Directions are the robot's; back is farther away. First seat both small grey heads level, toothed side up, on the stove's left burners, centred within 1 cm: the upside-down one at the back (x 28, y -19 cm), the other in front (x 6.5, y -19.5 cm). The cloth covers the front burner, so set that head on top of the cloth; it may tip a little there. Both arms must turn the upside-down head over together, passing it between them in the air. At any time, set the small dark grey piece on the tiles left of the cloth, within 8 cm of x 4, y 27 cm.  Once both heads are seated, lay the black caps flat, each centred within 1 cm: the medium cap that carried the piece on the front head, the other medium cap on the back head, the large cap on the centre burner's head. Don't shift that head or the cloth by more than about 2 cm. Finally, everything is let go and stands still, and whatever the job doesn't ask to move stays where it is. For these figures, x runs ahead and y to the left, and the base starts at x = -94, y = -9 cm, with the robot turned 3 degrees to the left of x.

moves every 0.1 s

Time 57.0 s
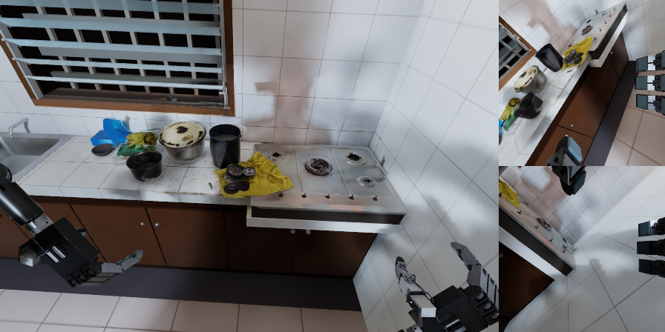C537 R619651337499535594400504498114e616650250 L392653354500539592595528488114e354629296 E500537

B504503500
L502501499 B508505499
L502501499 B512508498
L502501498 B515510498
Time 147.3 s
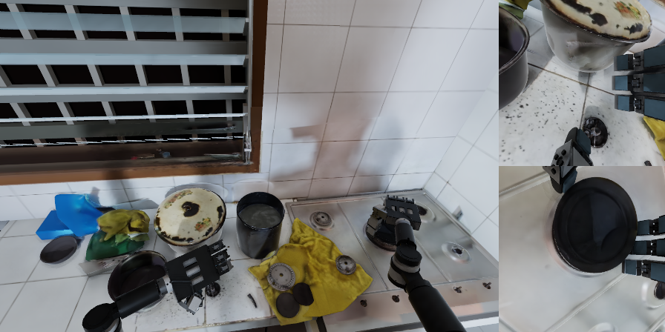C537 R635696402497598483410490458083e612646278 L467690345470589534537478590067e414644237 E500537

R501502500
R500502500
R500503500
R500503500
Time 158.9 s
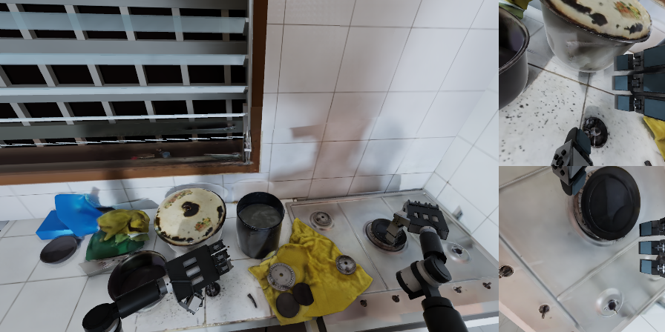C537 R644687386497598482409490459114e608648265 L467690345470589534537478590067e414644237 E500537

R508499503
R507499504499500503500
R511498505498501504500
R510498504498501504500
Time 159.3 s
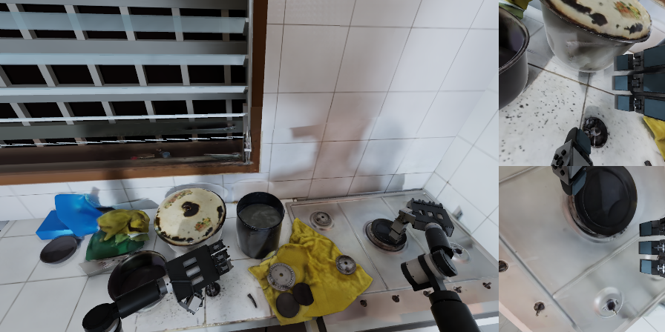C537 R648686388493598481410486460114e614647267 L467690345470589534537478590067e414644237 E500537

R507499503498501505500
R505499503498501506500
R503505502498500503500
R501511501
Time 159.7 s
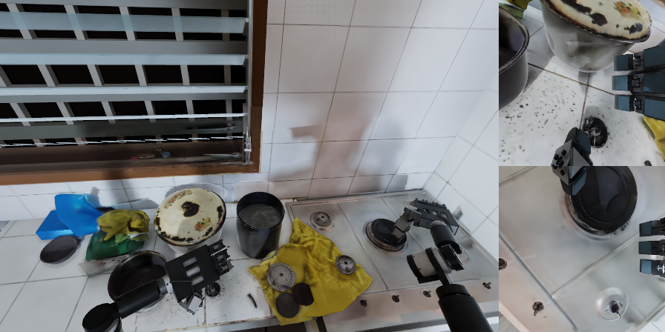C537 R651688389487597477410479462114e620646270 L467690345470589534537478590067e414644237 E500537

R500513500
R499512500
R496506498
R492501496
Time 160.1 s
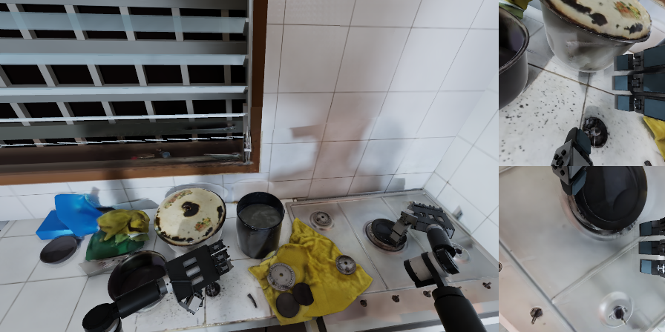C537 R649691388488597477410479461114e618647269 L467690345470589534537478590067e414644237 E500537

R491501496
R491501496
R495500497
R500498500
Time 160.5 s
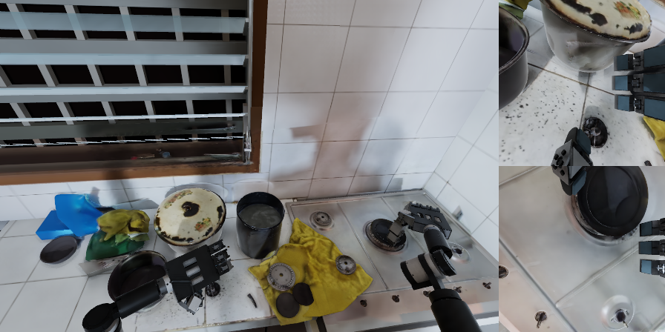C537 R647691387487597477410479461114e616647268 L467690345470589534537478590067e414644237 E500537

R503496502
R502492501
R500487500
R500486500
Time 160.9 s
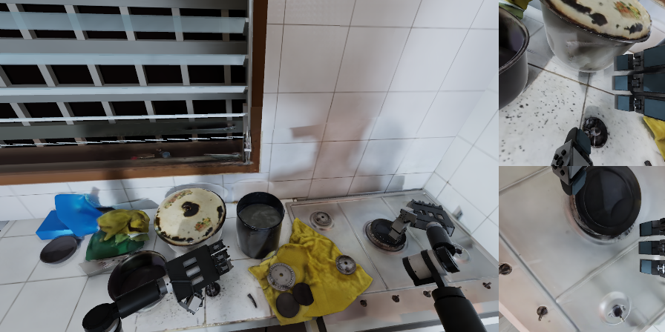C537 R647687388487597478410479461114e618647268 L467690345470589534537478590067e414644237 E500537

R501487501
R501487500
R500490500
R500496500
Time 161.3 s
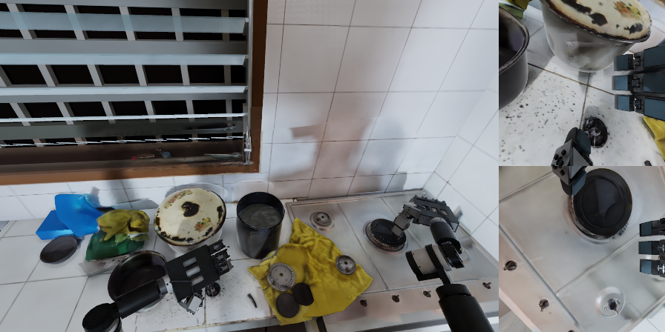C537 R648682388487597478410479461114e621646269 L467690345470589534537478590067e414644237 E500537

hold
hold
hold
R499499501e498500500
R499497501502500499500e499500498
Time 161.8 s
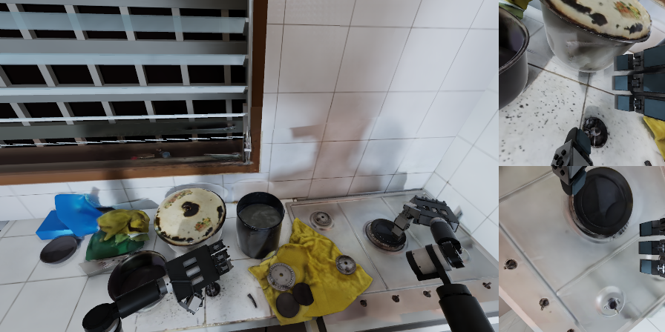C537 R648682388487597478410479462114e621646268 L467690345470589534537478590067e414644237 E500537

R499494501503500498500e502501494
R499491501504499496500e503500493
R497489501505498495500e504501491
R494487501505497495500e506500489
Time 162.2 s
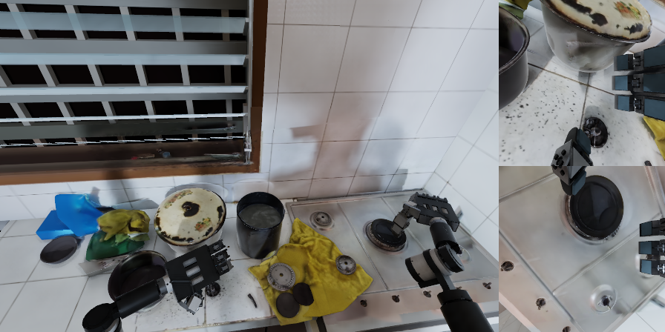C537 R646678388492598484410486459114e622647265 L467690345470589534537478590067e414644237 E500537

R489486501506496495500e507500488
R486484500507494494500e507500485
R480484499507492493500e508500484
R474486498507491493500e509499483
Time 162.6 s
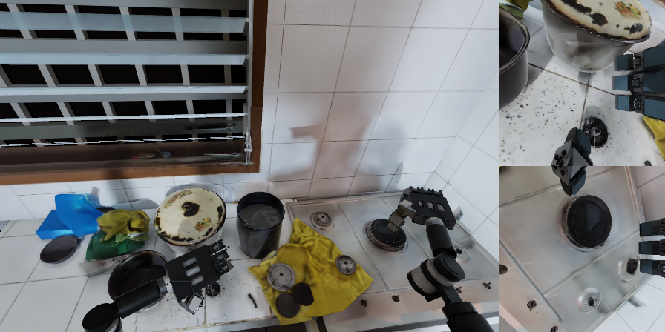C537 R638671389501600495414498450114e625646259 L467690345470589534537478590067e414644237 E500537

R468489496507489494500e509498483
R462492493506488494500e510498482
R457495489504486494500e510497482
R453500484503485495500e510496481
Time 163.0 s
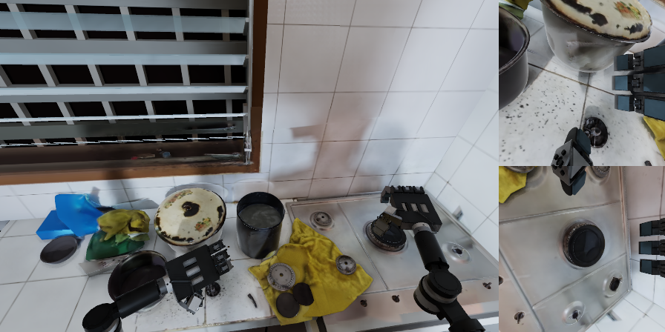C537 R621667386507600505425509434114e629645252 L467690345470589534537478590067e414644237 E500537

R451505480502484496500e510496481
R451510475500483496500e511495482
R451515471498484496500e511494482
R453519467497484497500e510494483
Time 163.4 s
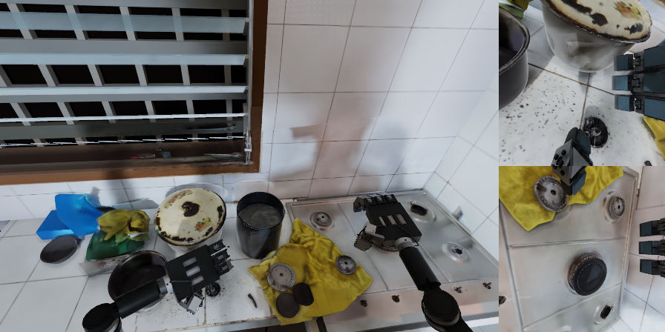C537 R598671375508599507444510418114e634643244 L467690345470589534537478590067e414644237 E500537

R456521464496485498500e510494483
R463523462495486496500e509494485
R466523461494487498500e509494486
R472523462494489497500e508494487
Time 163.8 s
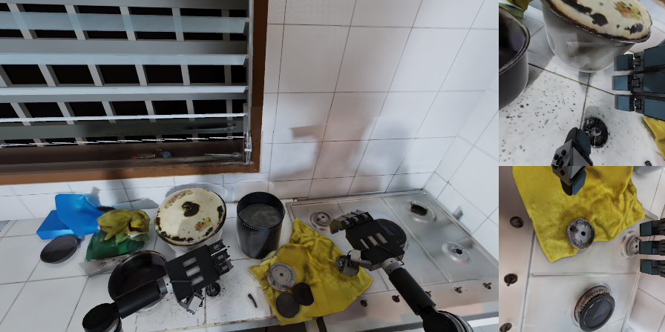C537 R582681358510600501462505408114e638640238 L467690345470589534537478590067e414644237 E500537

R476522464494491497500e507494489
R481519467494492498500e506495490
R484516471495493500500e506495492
R490514477496495498500e504496493
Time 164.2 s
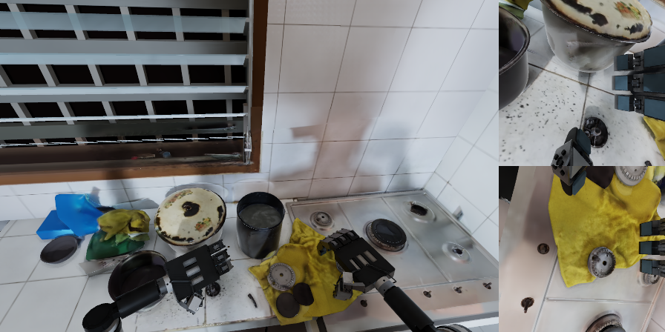C537 R573688345512599494473498404114e640638234 L467690345470589534537478590067e414644237 E500537

R495510484497496497500e502498495
R496505490e502498498
R499502497e500499499
hold
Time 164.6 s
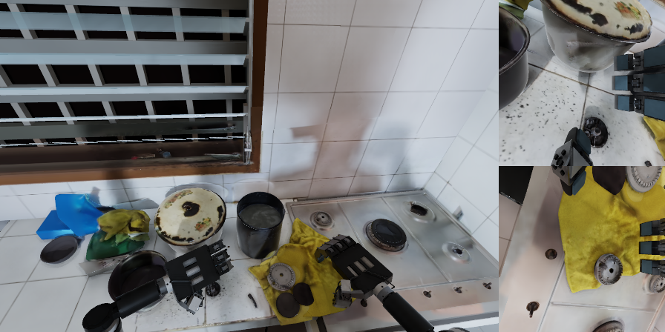C537 R572690342514599492476496403114e641638233 L467690345470589534537478590067e414644237 E500537

hold
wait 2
R498501494500500500472
R496502489500500499472
R496503487500500499505
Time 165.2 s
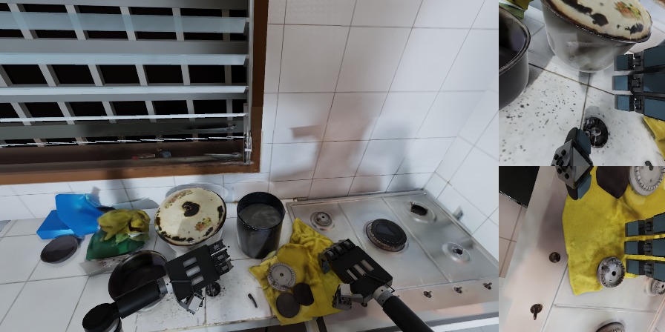C537 R571691339514599492476496403088e640637231 L467690345470589534537478590067e414644237 E500537

R495502486499500499500
R497501490
R496502491500500499500
R496504489500500498500
